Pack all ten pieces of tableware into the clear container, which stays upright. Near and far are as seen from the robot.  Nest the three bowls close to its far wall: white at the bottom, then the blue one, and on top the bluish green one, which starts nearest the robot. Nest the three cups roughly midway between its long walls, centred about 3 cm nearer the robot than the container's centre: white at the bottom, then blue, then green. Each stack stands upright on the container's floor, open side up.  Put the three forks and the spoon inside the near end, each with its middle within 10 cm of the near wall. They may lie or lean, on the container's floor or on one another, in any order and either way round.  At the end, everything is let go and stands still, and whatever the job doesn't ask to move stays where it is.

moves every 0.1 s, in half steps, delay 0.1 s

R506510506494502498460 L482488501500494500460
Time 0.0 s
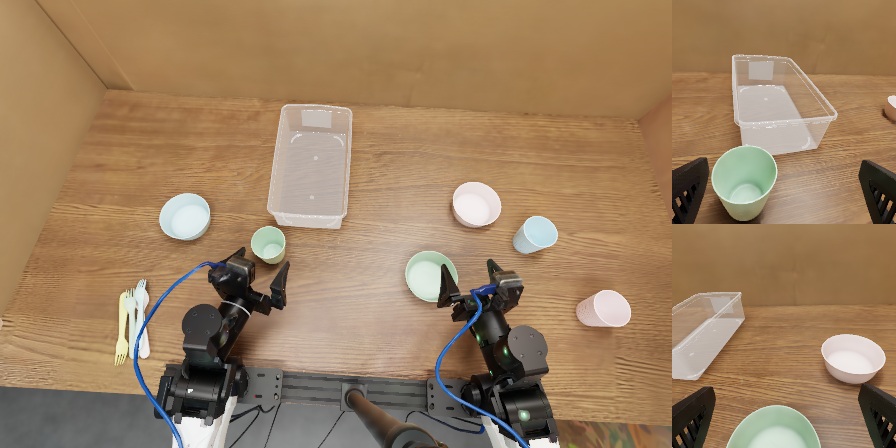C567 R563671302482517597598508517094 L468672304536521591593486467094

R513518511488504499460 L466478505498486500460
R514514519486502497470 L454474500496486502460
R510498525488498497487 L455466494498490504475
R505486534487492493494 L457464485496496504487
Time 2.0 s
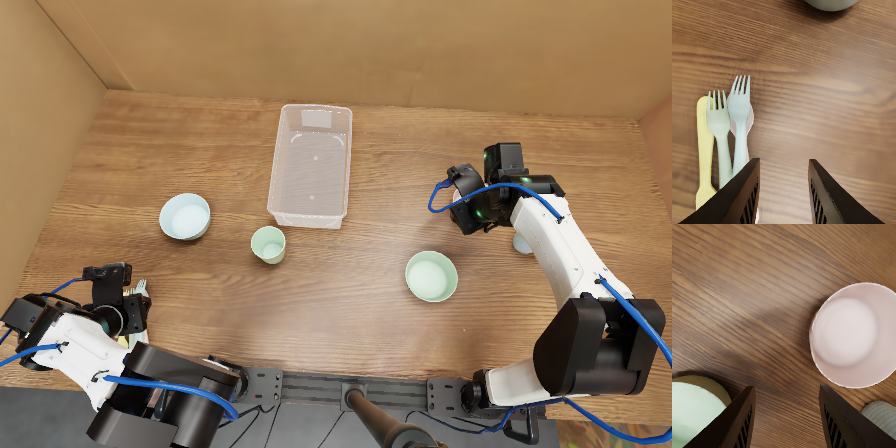C567 R571689334495597524585492552043 L401692283500591541599493515030

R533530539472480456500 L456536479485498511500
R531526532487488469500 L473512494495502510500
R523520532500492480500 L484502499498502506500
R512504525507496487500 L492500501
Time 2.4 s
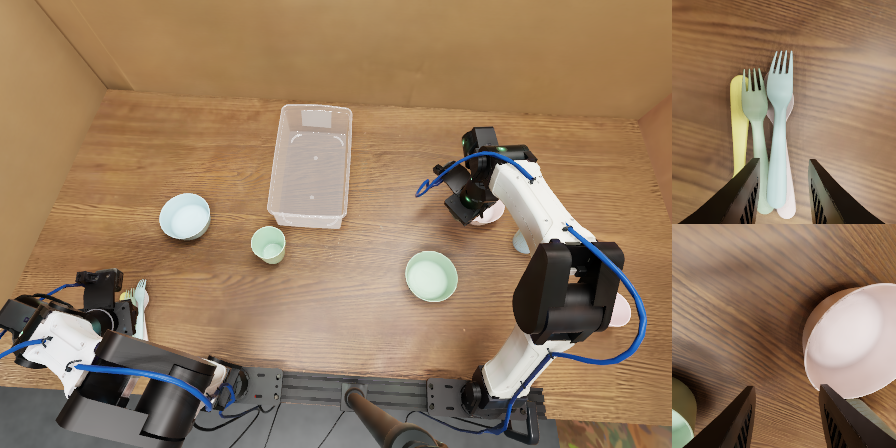C567 R575696338511599508579487560043 L394696280494594532598500518030

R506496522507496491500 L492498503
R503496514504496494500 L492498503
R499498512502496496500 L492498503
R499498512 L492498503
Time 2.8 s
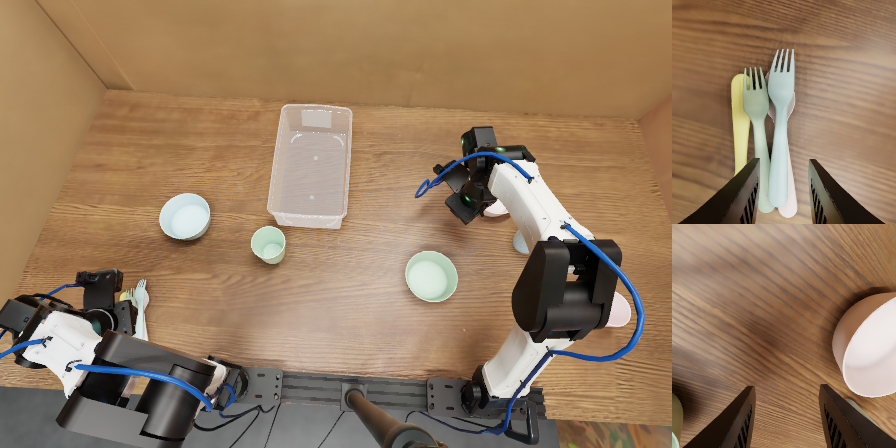C567 R576696339514599509578483560043 L394697280494595532598501518030

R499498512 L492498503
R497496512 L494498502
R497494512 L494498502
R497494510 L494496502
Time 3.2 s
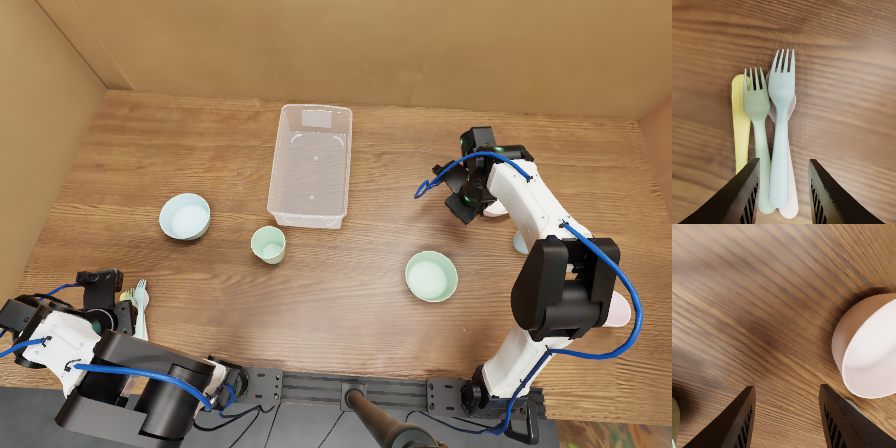C567 R576697340515598509577483561043 L394697280494595532599501517030

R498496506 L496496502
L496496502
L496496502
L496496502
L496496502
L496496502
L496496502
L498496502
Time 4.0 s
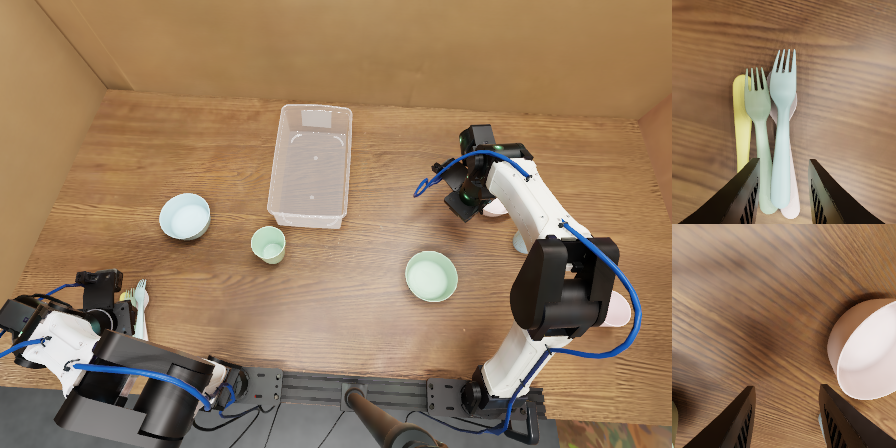C567 R576696341515598510577482562043 L393697280493594532599501517030

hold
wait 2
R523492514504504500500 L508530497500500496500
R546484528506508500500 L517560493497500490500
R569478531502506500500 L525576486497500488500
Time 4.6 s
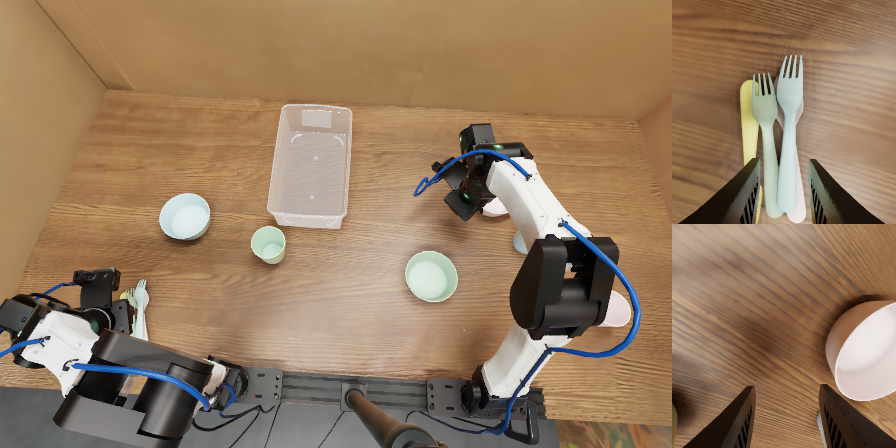C567 R576695342515598511577481561043 L391697281491594533598503517030

R586480521496504500500 L535580481495500486500
R577498508492498501500 L525564486497500490500
R559516505492494503500 L523558490497500492500
R530534496492494503500 L525552492497500492500
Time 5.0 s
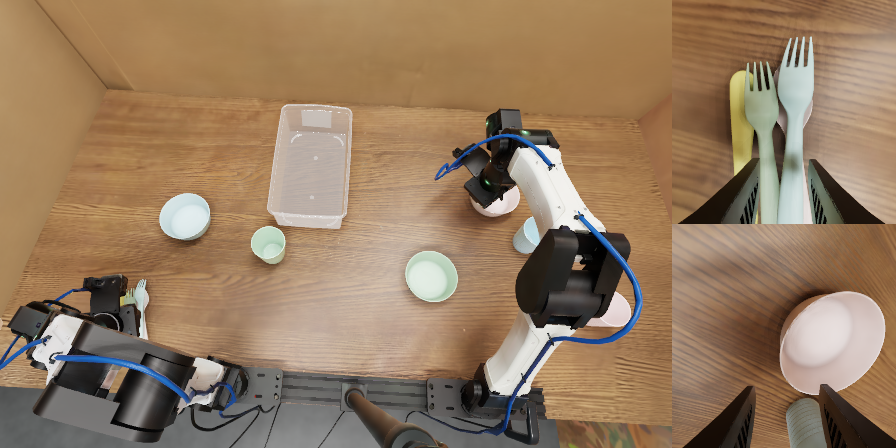C567 R588693348517598513578479559043 L391707280492594533598502518030

R515542489492496503500 L527548492497500492500
R507532487 L525540492497502492500
R506526479492500505500 L525534492497502492500
R506522477492502505500 L525526492497502492500
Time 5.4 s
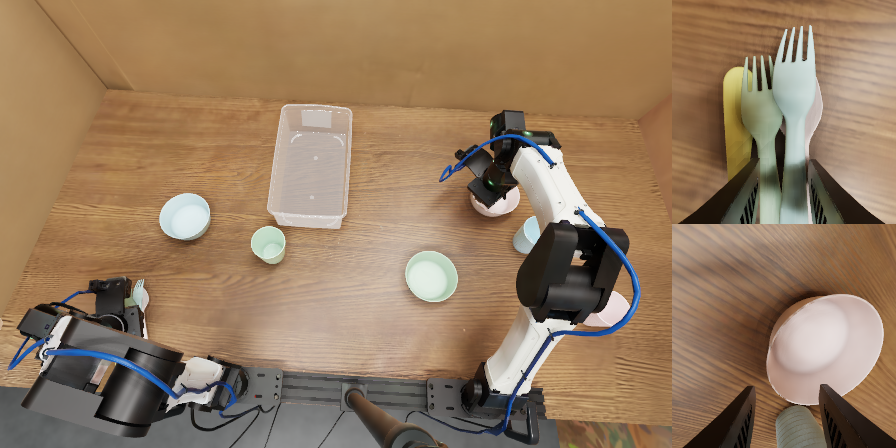C567 R590696349517598513576479562043 L390711280491594534598503517030

R504520480494502504500 L527526490495500492500
R504520480494502504500 L529526490495500492500
R506518479492502505500 L529524488495500492500
R504514480492502505500 L531524487493500491500
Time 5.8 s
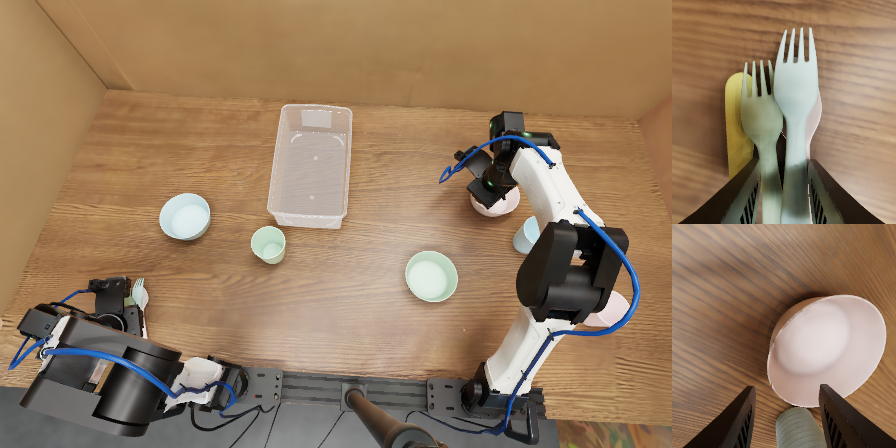C567 R590696349517598513576479562043 L390711281490593535598504517030

R505510484494502502500 L531524487493500491500
R503508486 L529524488493500493500
R499504490 L529522488493500493500
R500500496 L527522488493500491470
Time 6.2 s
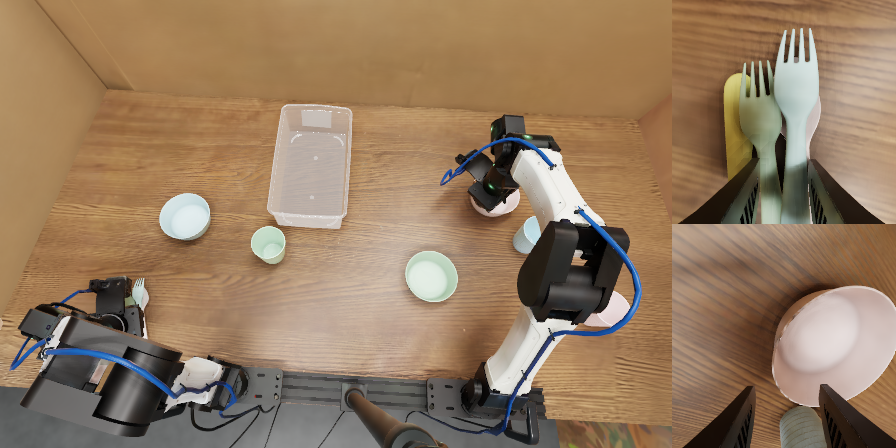C567 R591698348516598510576481562043 L390711281490593536598504517030

L527522488493500491470
R500496500 L519520484490500495487
L519520484490500495487
R500496502 L519520484490500495487
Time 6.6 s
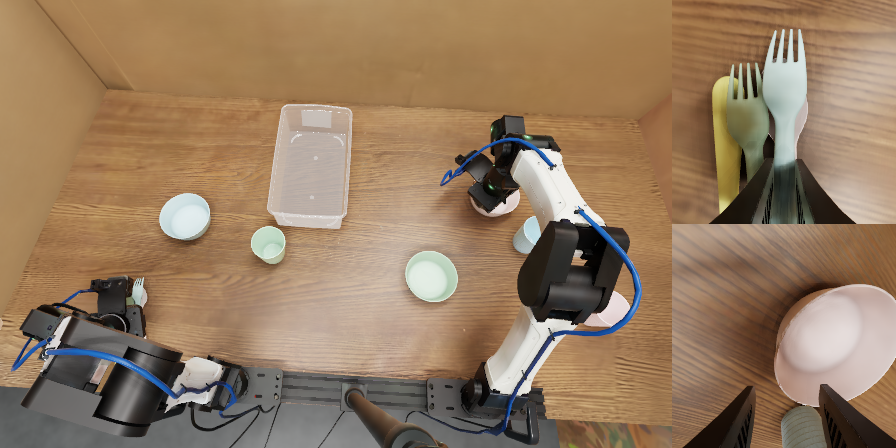C567 R590698347516598510576482562043 L391711282492592537599502517014

R500496504 L519520484490498495490
R500496504 L504488494492500503490
R500494504 L488456503497502510490
R500494504 L512428523495514512490
R500494506 L532402550499526512490
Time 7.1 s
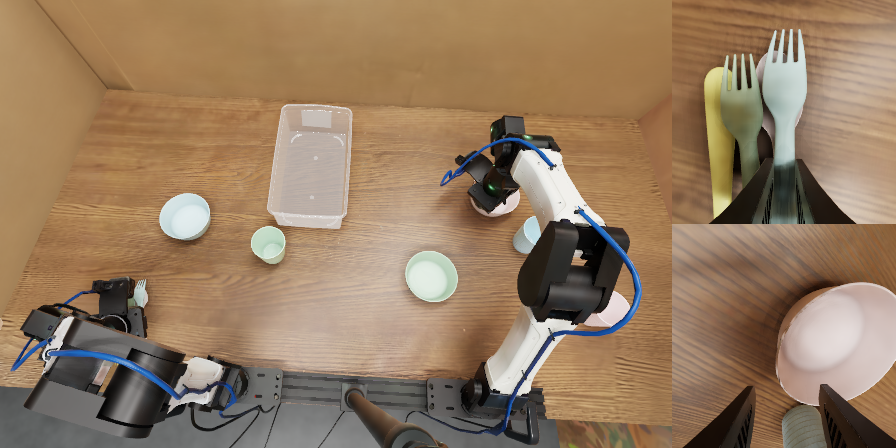C567 R590698347516598509576482562043 L393710281494594535599501516014

R500494506 L561394579501538512490
R500494506 L583400590501542510490
R500494506 L606412596498546506490
R500494506 L610418598498546504490
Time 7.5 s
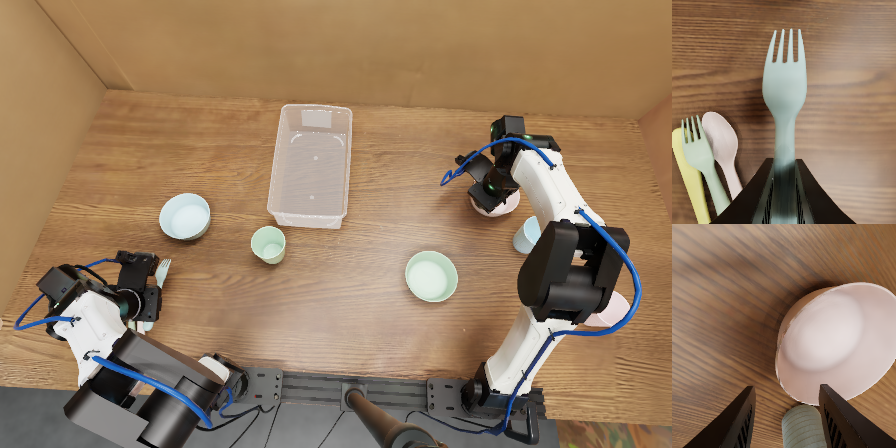C567 R590698347516598510576482562043 L408698291503595532600500490014

R500496504504500500500 L612428599496546502490
L614438599494548500490
L618442601492550503490
L621446603492552503490
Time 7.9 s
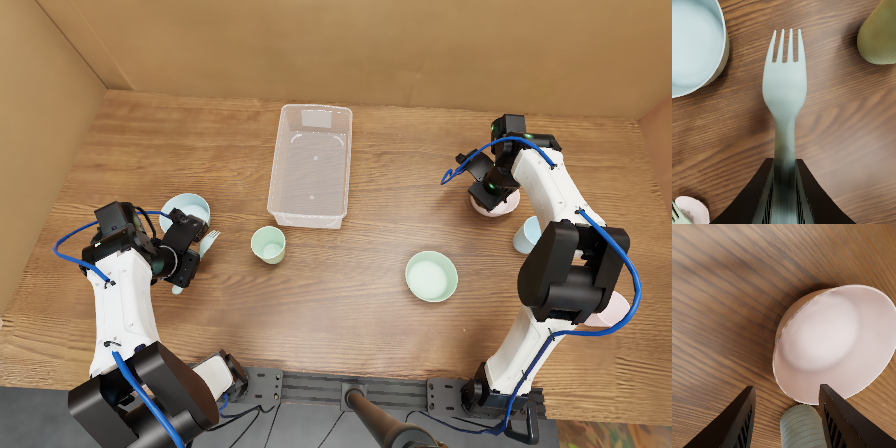C567 R591697347516598510576481562043 L430688307515596525590497457014

L623446603494554504490
L623446605496554504490
L620452599498552506490
R500500496 L616454595500550506490
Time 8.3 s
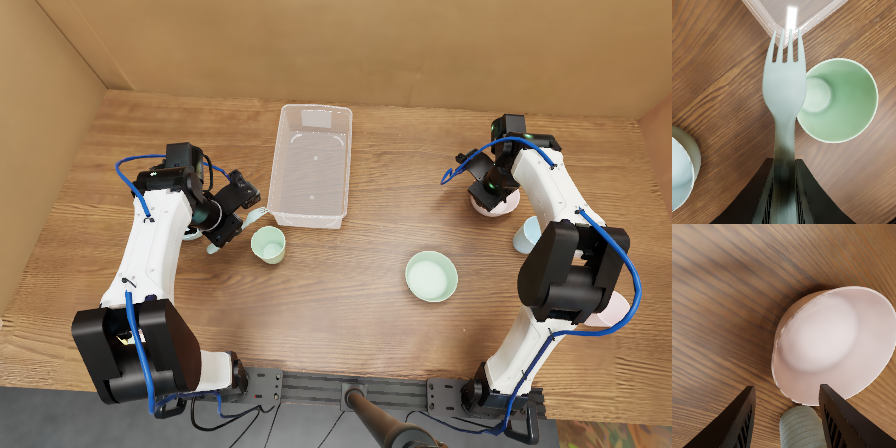C567 R591697348516598511576481562043 L451681323521597511571493429014

L609460586500544506490
R500494500 L603466582502542506490
R500494500 L596476571500538506490
R500494500 L589484561500534506490
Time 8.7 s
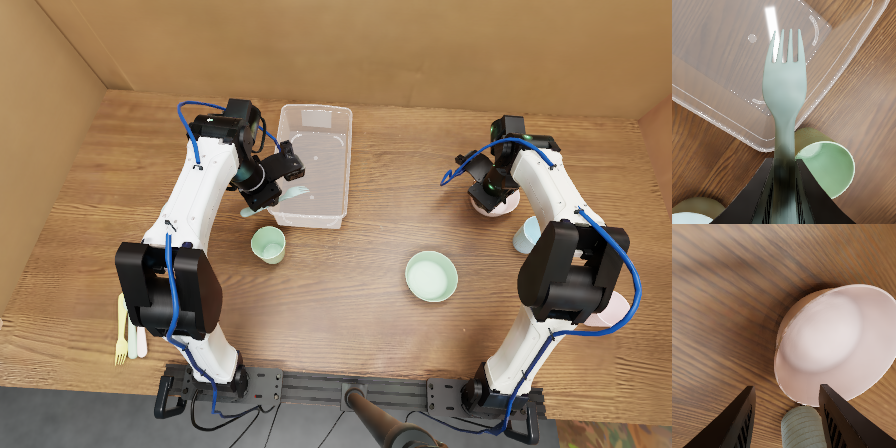C567 R590698347516598510576482562043 L470677337522598503551491414014

R500494500 L574500546498528504490
R500494500 L561514533498522504490
R498494502 L536520523500514504490
R498494502 L518518519506508502490
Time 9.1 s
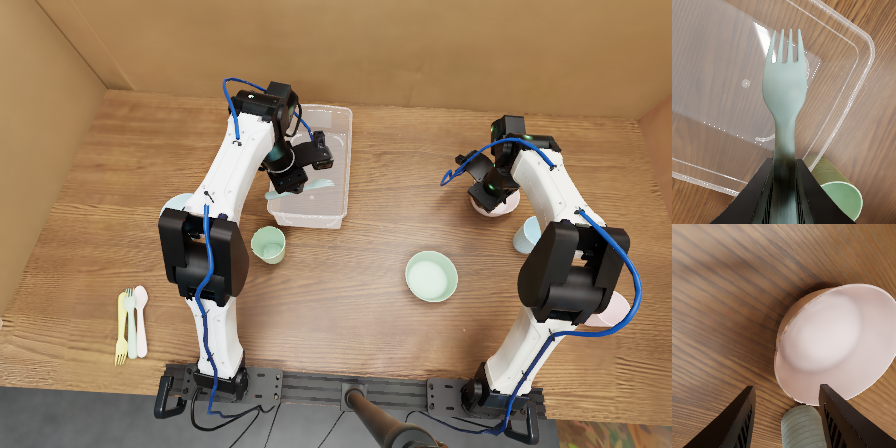C567 R590698347516598510576481562043 L481679344520598496539488409014

L507504513506504502490
L504498506504504502490
hold
hold
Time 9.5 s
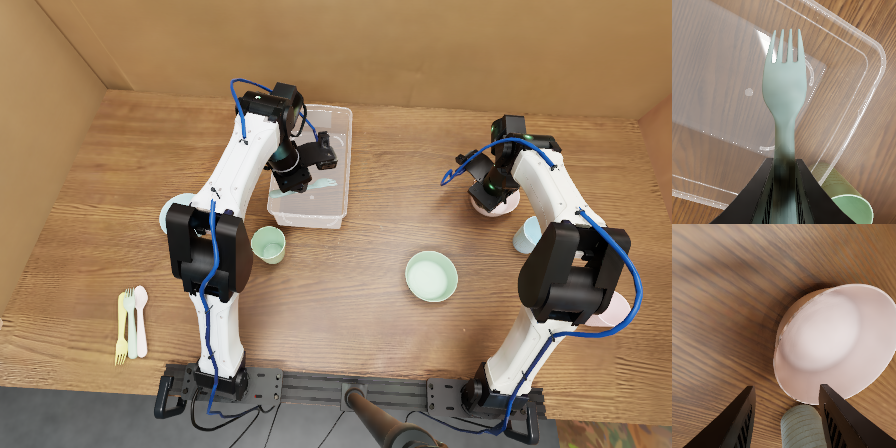C567 R590697347516598510576481562043 L482681346520598497537490408014

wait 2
L504498500
L504498500
L506498502
L504498502
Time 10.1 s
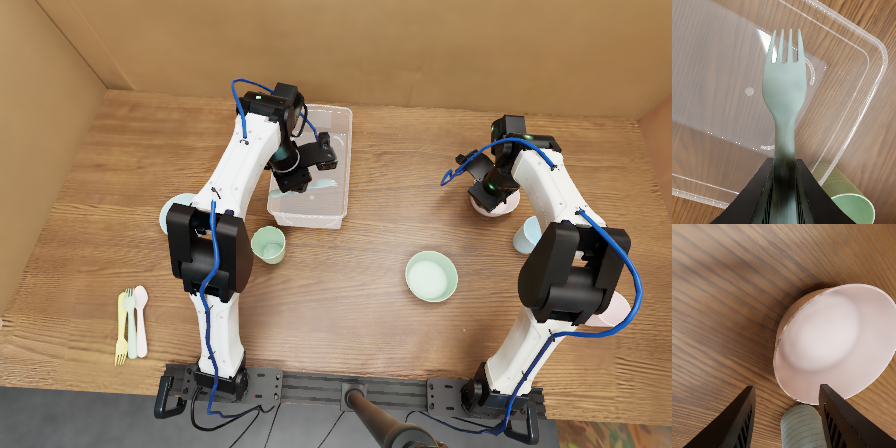C567 R590697347516598510576481562043 L482681346520598498537490407014

L502498502
L500496504
R500498504 L500498502
R500498504
hold
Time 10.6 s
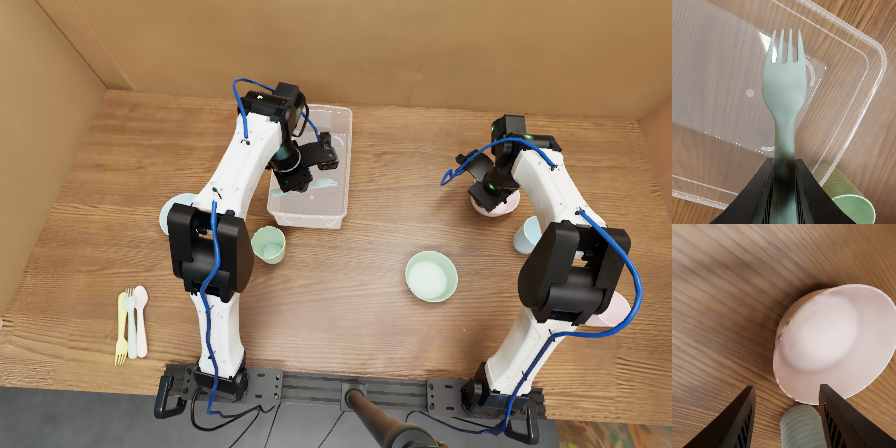C567 R590697347516598511576481562043 L482681346519598498536491407014

hold
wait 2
R499530492496500500500 L500544498490500503490
R497556486492500501500 L498588494480500506490
R497570484492500501500 L497612492475500508490
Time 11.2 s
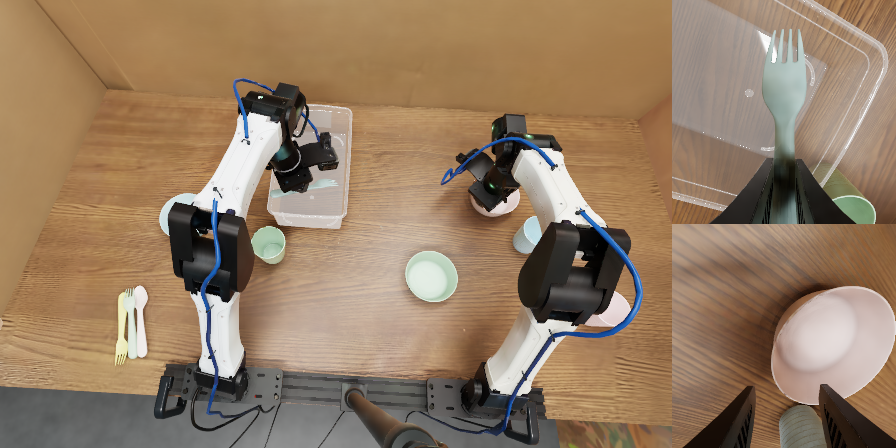C567 R591697348516598512576480562043 L483683346519598496536489407014

R496578478488500501500 L497612490475500508490
R498574480490500501500 L502588494483500507490
R499574482490500501500 L508570501488502505490
R498570480488500501500 L508556501490500505490
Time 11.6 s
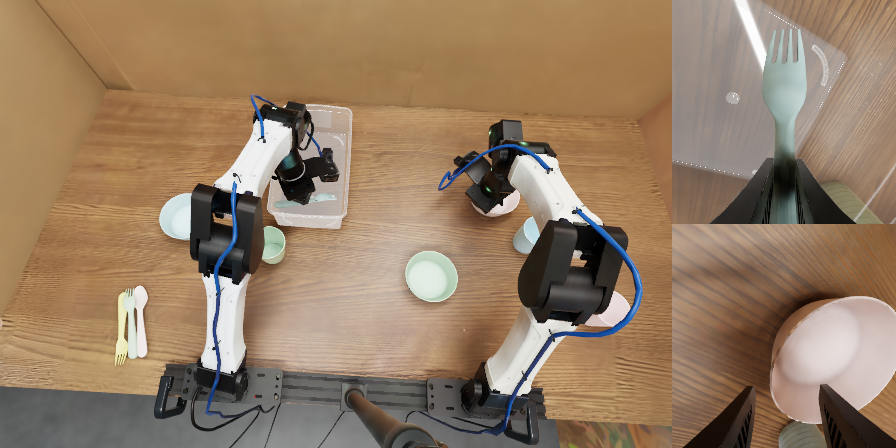C567 R591701349516598515576478561043 L483699346515598484536480409014

R498564480486500501500 L504550502490500505490
R498556478486500501500 L500532506
R498552478488500501500 L501520508
R498548480488500501500 L498516504
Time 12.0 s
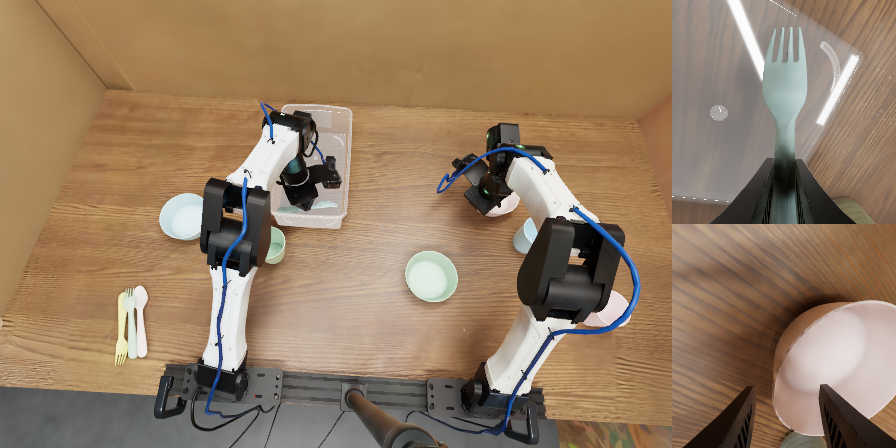C567 R591704349516598515576478561043 L483706346513597479536476410014

R498548478488500501500 L498514504
R498546478488500501500 L498514502
R499540482490500501500 L498514502
R499524488494500500460 L498514502
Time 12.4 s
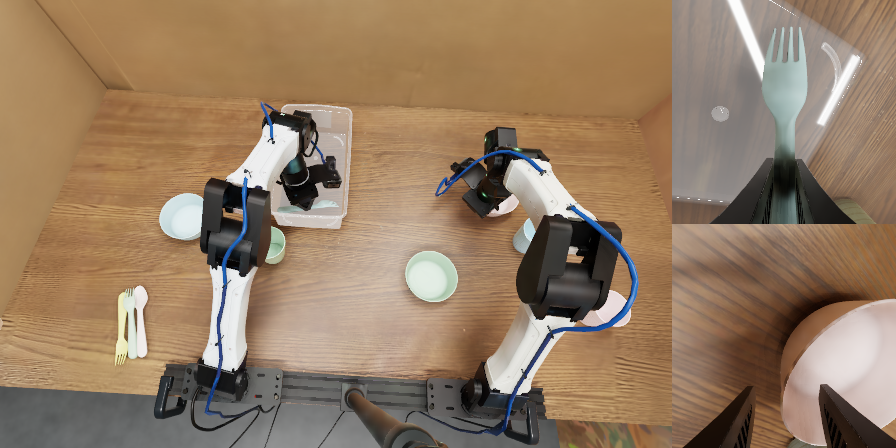C567 R590708348516598512576480562043 L483706346514597480536476410014

R500508498498500500460 L498514502
R500500500500500500482 L496514500498498502514
R500498502 L496512498496498502509
L496482500500498500506
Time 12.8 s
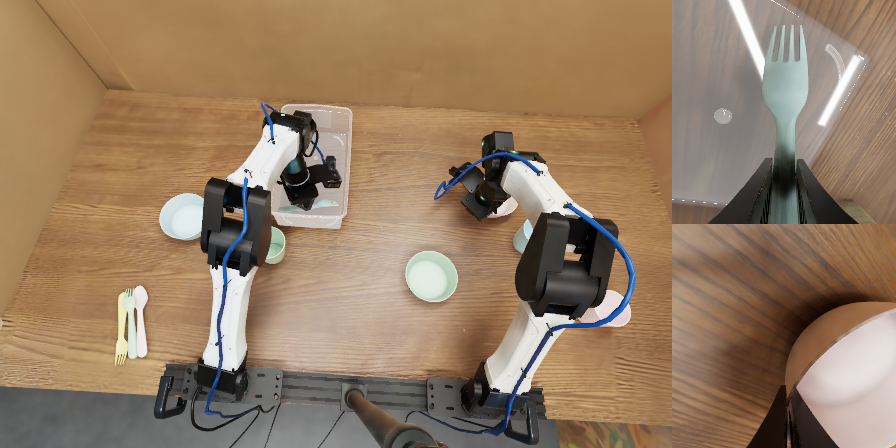C567 R590710347515598510576482562003 L483707347513597480536476410020

L500444506506498498500
L498408496512496497500
L497386484514496497500
R497462510506500500498 L494374476528494494500
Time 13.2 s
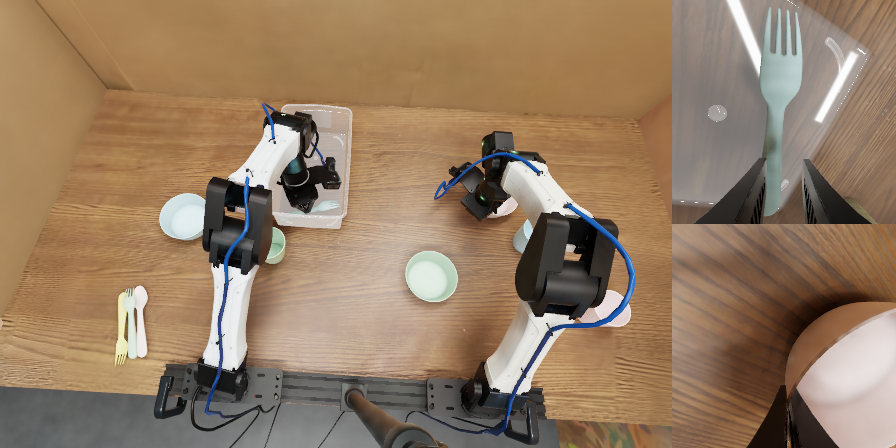C567 R590710347515598510576482562003 L483706346512597478536475410023

R489428519512498499498 L496374472541494491500
R458416499510488499498 L498378478555492488520
R424410482508476499498 L499382482559490487520
R381408463508458499498 L499388488557490489510
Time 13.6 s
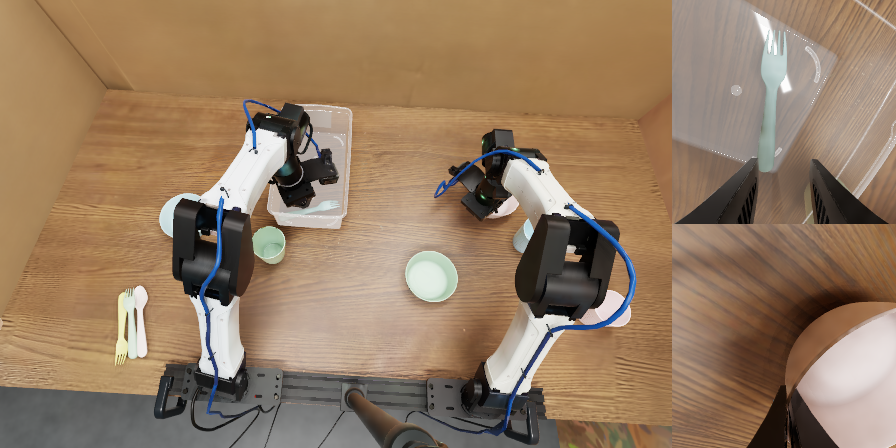C567 R588706345515598508575483564003 L482690344517599501539495408037

R355418449508444501498 L499392492556488492500
R343436440506430502498 L497414488540490495500
R342448436506422502498 L495432482524492498500
R346456434504420502498 L493456485512494499500
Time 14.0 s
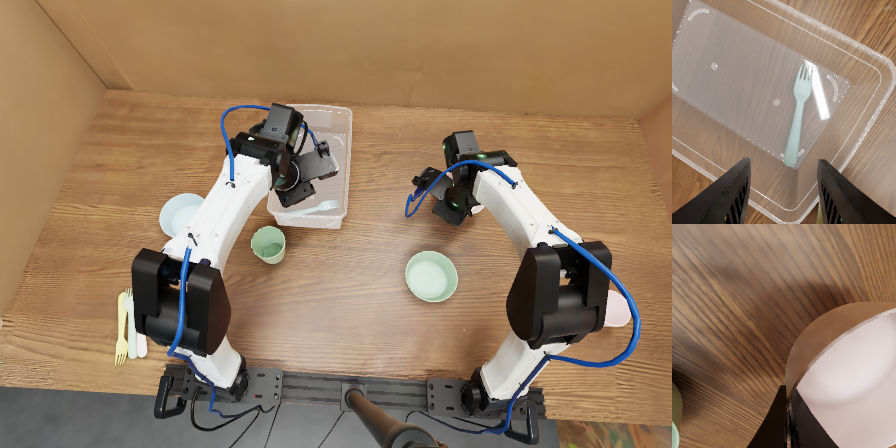C567 R565697338512598514553482583003 L483677344520593529543518411042

R352462432502422500498 L495472488508496499500
R377474440502440502498 L497476488508498497500
R401488446502454502498 L499474488508498497500
R445502468502474502498 L499472488506498498500
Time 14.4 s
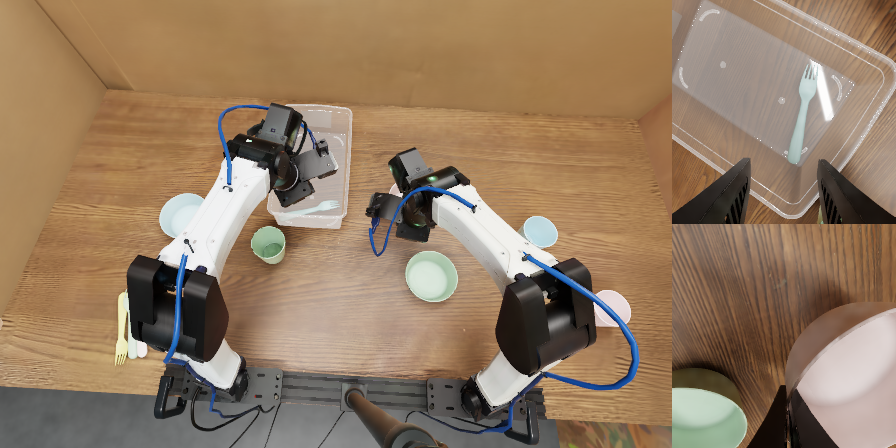C567 R542695328506599516519483597003 L482676345519593531544520413042

R473508490506486502498 L499470490506498498500
R490500503508494503498 L499474492506500498500
R496496496504496502498 L499484492
R496492494 L500492494
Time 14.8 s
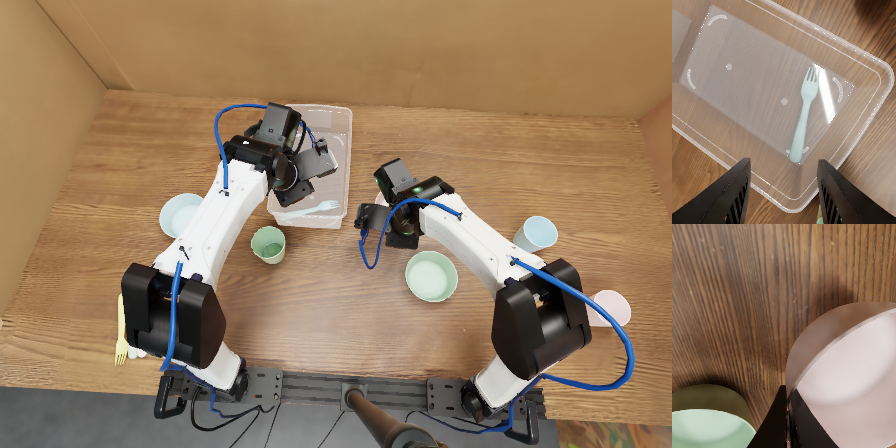C567 R537697326504598517513483598003 L482673344520592534545522414042

R496490496504496502498 L500494494
R496490496504496502498 L500494494
R496490496 L500494494
R496486498 L500496494
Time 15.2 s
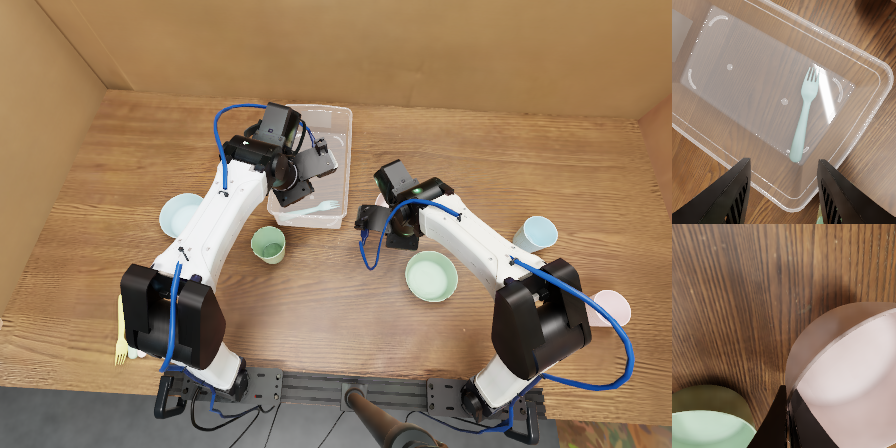C567 R538698326504599516513483598003 L482673344520592534545523414042

R494484500504496502498 L500498496
R496486500
R496490500
R498496500
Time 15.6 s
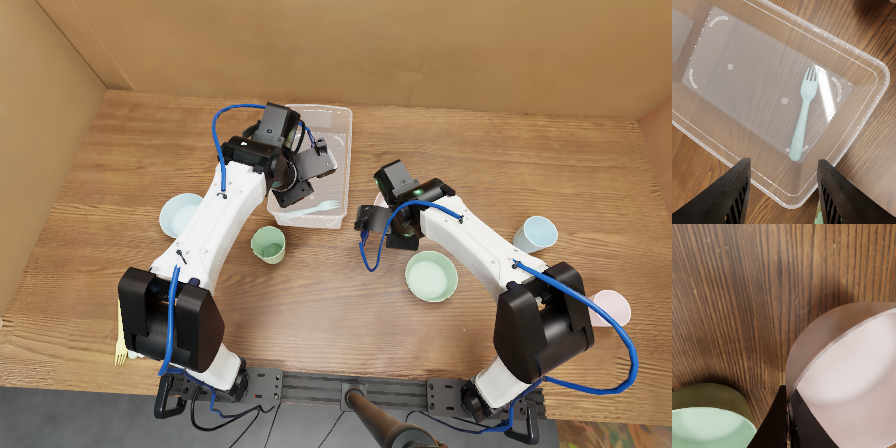C567 R537696325504598518511482598003 L482672344520592534545523414042

hold
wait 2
R504526496498500496498
R507552493494500494498
R509564491493500493498
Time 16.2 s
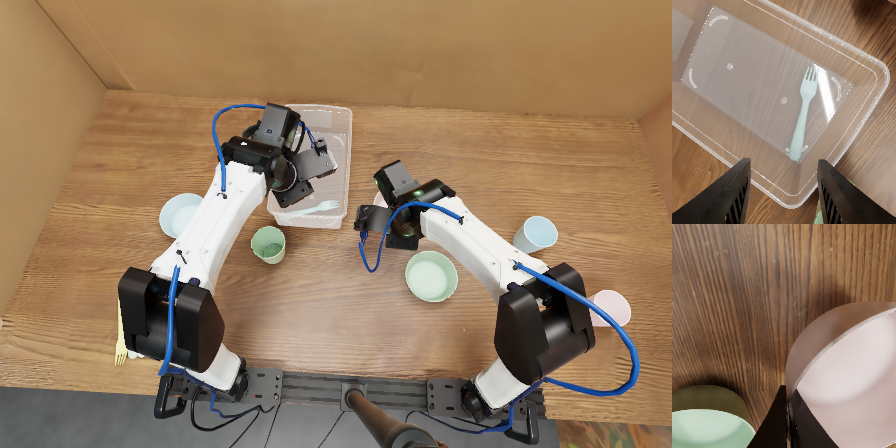C567 R537697326503598519511481598003 L482672343520592534545523414042

R507570493491500491498
R504568494491500491498
R502564494491500491498
R504550496493500493498
